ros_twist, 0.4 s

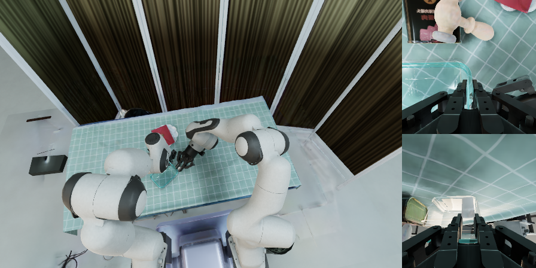R 401 78 62, -52 65 -56, -78 -63 0, 17. L 420 127 102, 9 -10 -99, 63 -76 14, 9. Camera -114 -23 1216, 54 -3 -84, -9 -100 -1

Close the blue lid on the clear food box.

right_twist: {linear: {x: 0.004, y: -0.004, z: 0.002}, angular: {x: 0.00, y: 0.00, z: 0.00}}
right_gripper: {position: 0.000}
left_twist: {linear: {x: -0.003, y: 0.003, z: 0.027}, angular: {x: 0.00, y: 0.00, z: 0.00}}
left_gripper: {position: 0.000}
